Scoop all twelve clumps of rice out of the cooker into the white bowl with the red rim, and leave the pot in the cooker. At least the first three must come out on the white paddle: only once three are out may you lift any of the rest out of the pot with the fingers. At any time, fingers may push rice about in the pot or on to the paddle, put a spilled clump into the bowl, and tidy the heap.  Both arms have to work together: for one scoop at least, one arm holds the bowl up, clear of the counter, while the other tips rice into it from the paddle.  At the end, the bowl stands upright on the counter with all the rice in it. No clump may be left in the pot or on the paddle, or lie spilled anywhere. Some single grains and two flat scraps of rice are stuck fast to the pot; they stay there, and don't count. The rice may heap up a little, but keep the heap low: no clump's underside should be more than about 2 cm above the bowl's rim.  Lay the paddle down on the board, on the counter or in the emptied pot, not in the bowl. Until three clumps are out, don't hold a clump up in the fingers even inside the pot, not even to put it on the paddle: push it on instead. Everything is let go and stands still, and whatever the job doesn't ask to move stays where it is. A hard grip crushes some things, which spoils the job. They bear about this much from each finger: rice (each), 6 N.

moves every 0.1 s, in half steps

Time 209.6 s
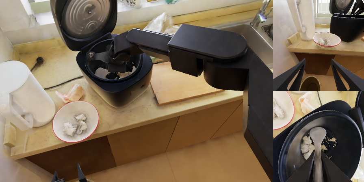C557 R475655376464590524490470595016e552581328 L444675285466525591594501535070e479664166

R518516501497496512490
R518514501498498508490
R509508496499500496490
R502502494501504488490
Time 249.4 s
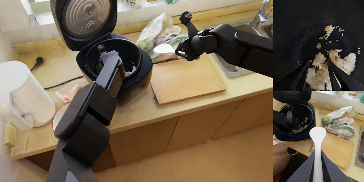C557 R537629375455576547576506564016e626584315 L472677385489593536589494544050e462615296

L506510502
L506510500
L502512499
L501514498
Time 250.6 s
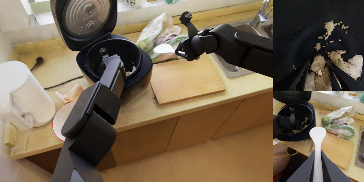C557 R537629375455576547576506564016e626584315 L473682386488592536590495543050e466614297

L501508496
L501506496
L501504496
L501504498
L501504498
hold
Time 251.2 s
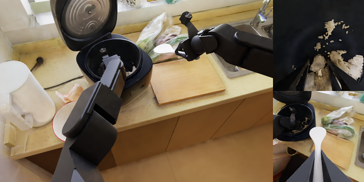C557 R537629375455576547576506564016e626584315 L473682386488593536590494544050e466614297

hold
hold
L496502499500500500495
L496502499500500500495
L498502499500500500495
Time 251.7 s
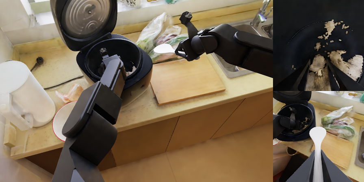C557 R537629375455576547576506564016e626584315 L473682386489593536590494544045e466614297

L500502500500500500495
L498502499498500499495
L496502499498500499495
L494502498
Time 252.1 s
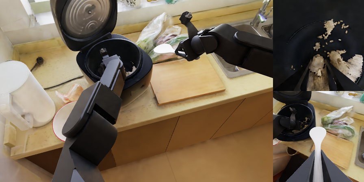C557 R537629375455576547576506564016e626584315 L473682386489593536590493543039e466614297

L497502497
L496502499
hold
hold
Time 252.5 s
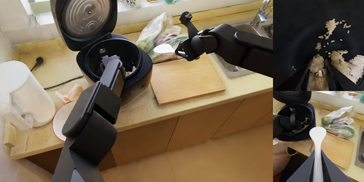C557 R537629375455576547576506564016e626584315 L473683386489593536590494544037e466614297

hold
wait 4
L504500501
hold
hold
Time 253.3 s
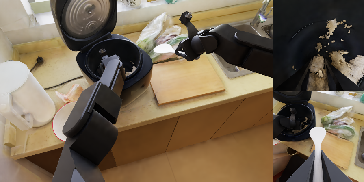C557 R537629375455576547576506564016e626584315 L473683385489593535590494544037e467614297

hold
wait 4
L502498501500500500506
L502498501500500500506
hold
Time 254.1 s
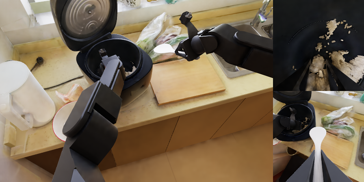C557 R537629375455576547576506564016e626584315 L473683385489593535589494544042e467614297

hold
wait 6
L500500500500500500495
L500500500502500501495
L500500500502500501495
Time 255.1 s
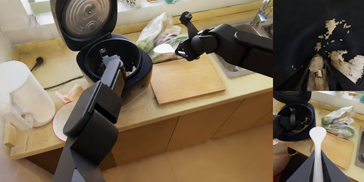C557 R537629375455576547576506564016e626584315 L473682386489593536589494544037e467614297

hold
L494502498
L492502498
L494504498
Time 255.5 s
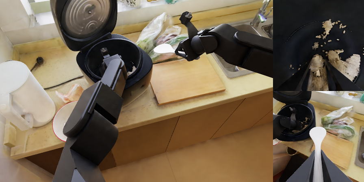C557 R537629375455576547576506564016e626584315 L475682386490592537590493543036e467614297

L490504497
L488506497
L488504497
L490504497
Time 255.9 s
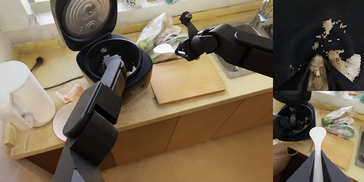C557 R537629375455576547576506564016e626584315 L474682386490593537590493543036e467614297

L492502498
L496502499
L496502499
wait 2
L500500500500500500505
L498500499500500500505
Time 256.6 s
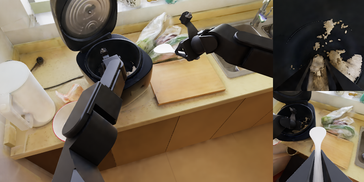C557 R537629375455576547576506564016e626584315 L474682386489593536590493544038e466614297

hold
hold
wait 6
L502500501500500500495
L502500501500500500495
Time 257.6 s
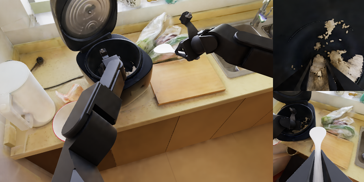C557 R537629375455576547576506564016e626584315 L473682386489593536590493544037e466615297

L502500501500500500495
hold
hold
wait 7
L498500499500500500505
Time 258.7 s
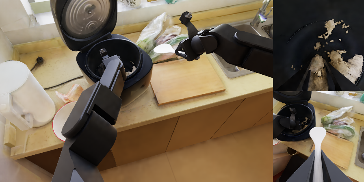C557 R537629375455576547576506564016e626584315 L473682386489593536590493544035e466615297

L498500501500500500505
hold
hold
hold
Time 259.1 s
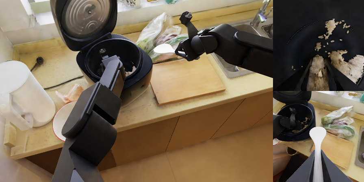C557 R537629375455576547576506564016e626584315 L473683386489593536590493544038e466615297

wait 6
L502500499500500500495
L502500499500500500495
L504496501500502500495
L504496501
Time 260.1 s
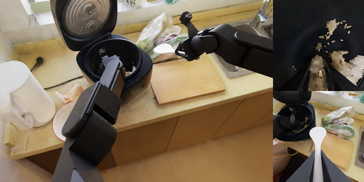C557 R537629375455576547576506564016e626584315 L473683385489593536589494544033e466614297

L503496503
hold
hold
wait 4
L502502499500500500505
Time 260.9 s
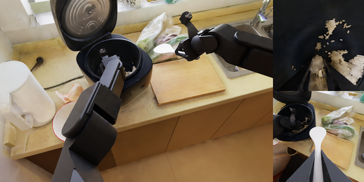C557 R537629375455576547576506564016e626584315 L473683385489593536590493544033e466614297

L502502499500500500505
hold
L504496501
L504498501
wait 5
L502498501500500500495
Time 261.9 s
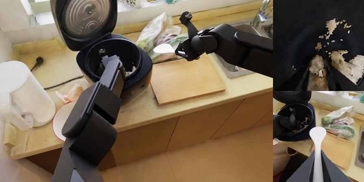C557 R537629375455576547576506564016e626584315 L473683385489593536590493544036e466614297

L502498501500500500495
L500500500500500500495
hold
hold
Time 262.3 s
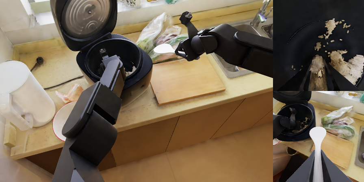C557 R537629375455576547576506564016e626584315 L473683385489593536590493544031e466614297

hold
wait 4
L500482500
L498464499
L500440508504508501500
